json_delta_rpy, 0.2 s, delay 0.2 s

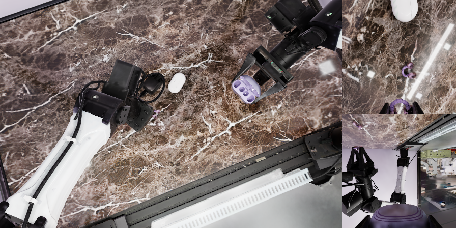R 213 -135 193, -32 89 -34, -94 -33 3, 65. L 281 113 78, 6 -27 -96, -87 -49 9, 27. Camera 126 91 766, 17 -7 -98, -37 -93 0

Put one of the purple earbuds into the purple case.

{"right": {"grip": 0.63}, "left": {"position": {"x": -10.0, "y": -16.0, "z": 15.4}, "rotation": {"roll": -7.1, "pitch": -3.5, "yaw": -1.7}, "grip": 0.26}}
